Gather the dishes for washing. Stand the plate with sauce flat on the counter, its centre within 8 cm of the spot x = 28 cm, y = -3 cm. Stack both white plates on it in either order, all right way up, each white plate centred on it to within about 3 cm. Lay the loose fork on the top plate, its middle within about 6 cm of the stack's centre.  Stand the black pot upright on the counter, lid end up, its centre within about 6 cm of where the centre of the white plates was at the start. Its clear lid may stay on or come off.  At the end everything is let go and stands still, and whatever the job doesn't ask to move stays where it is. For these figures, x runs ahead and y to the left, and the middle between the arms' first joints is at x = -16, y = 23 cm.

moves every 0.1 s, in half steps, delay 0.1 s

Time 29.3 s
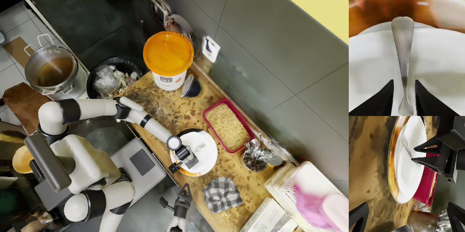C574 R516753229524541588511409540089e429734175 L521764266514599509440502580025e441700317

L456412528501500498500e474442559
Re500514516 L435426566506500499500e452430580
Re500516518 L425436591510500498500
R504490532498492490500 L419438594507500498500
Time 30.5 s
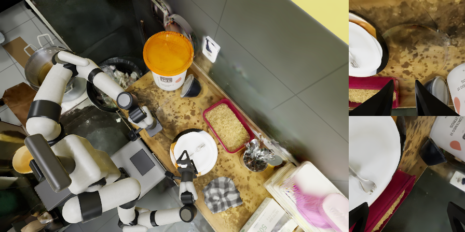C574 R519744271509545589458421545089e451745196 L479719302522597512446502584025e394662347

R518468613496478468500 L417430587505500497500
R513476612496478471500 L417428585504500495500
R514478615495478472500e585458500 L416430583504500495500
R519484622494478469500e605436480 L414430582505500497500
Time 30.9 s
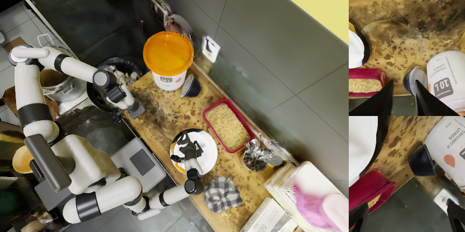C574 R521741295503547588435434538089e465743209 L463706318525596513448502585025e369648341

R526498620490478468500 L415432580505500497500
R525498630491480470500 L415430580
R526490638493480468500 L417430585503498497500
R525496633495484475500 L419430579504500495500
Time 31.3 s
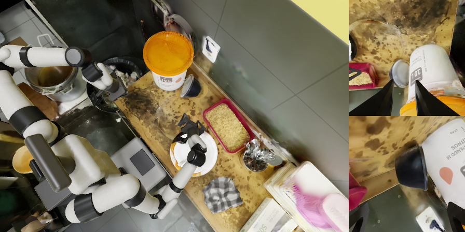C574 R524743320499553585418451529089e483731212 L446692333527595515450501587025e352640329

R520500626498488480500e563418584 L422434576504500495500
R511506597502494488500e544434563 L439450561
R506510565 L456466544504498498500
R513498534 L479484519
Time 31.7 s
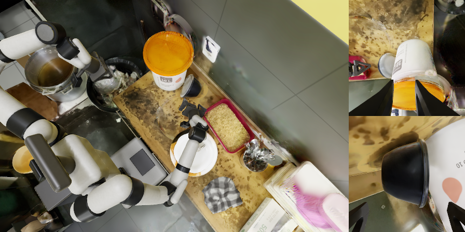C574 R526747341497554584411461523089e494719225 L433680346530594516450502586025e344637321

R500500516 L492494506
R495490512 L497498503
R498494509 L497498503
R498494509 L497498503
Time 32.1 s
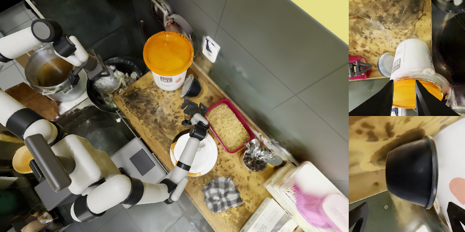C574 R527748342498555584411461524089e494718228 L432680347530594516451501587025e343637320

R498494509 L497498503
R499494507
R500496503
hold
